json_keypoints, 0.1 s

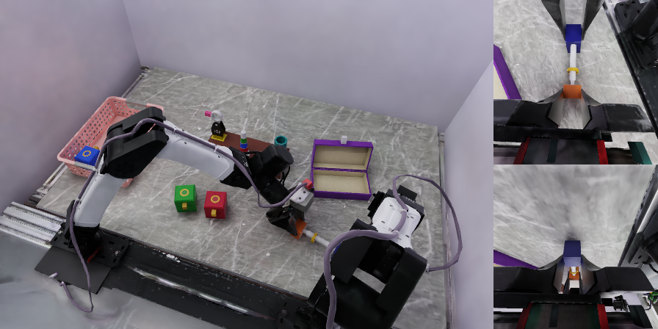R 175 -326 38, 0 1 -100, -96 28 0, 34. L 212 -196 34, -25 -83 -51, -96 28 1, 34. Camera -211 -204 799, 59 21 -78, 33 -95 -1
{"right": {"points": [174.8, -327.1, 157.7, 200.6, -334.0, 37.7, 148.8, -319.0, 37.8]}, "left": {"points": [242.1, -96.6, 95.0, 186.6, -188.1, 34.4, 238.3, -203.4, 34.1]}}

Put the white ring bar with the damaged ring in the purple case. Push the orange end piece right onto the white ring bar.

{"right": {"points": [175.7, -326.2, 157.6, 185.1, -330.0, 37.6, 166.0, -324.2, 37.6]}, "left": {"points": [240.0, -106.3, 92.3, 200.8, -203.6, 33.1, 220.0, -209.2, 33.1]}}
